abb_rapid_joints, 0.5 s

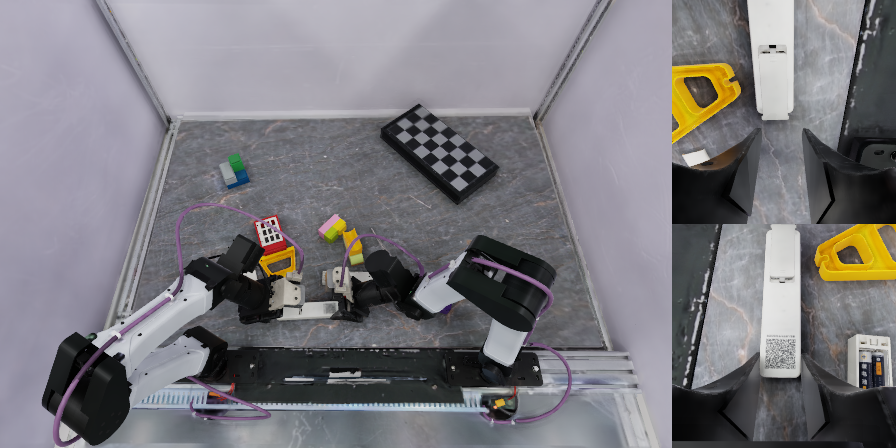R joints 56 102 27 42 -34 -19, 134 43 19, -7 89 -45, 100 7 -1, 36. L joints -29 56 27 -46 24 56, 119 190 46, 0 -47 -88, -100 -3 1, 38. Camera -161 7 953, 49 3 -87, 1 -100 -3
T_ROB_R: MoveAbsJ [55.6,102.2,26.8,41.9,-34.0,-19.5], vmax, fine, tool0;
T_ROB_R: g_MoveTo 35.9;
T_ROB_L: MoveAbsJ [-28.9,56.3,27.1,-46.1,23.7,56.1], vmax, fine, tool0;
T_ROB_L: g_MoveTo 37.9;

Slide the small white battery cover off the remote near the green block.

T_ROB_R: g_MoveTo 25.4;
T_ROB_L: MoveAbsJ [-30.4,59.1,24.3,-38.9,23.1,52.7], vmax, fine, tool0;
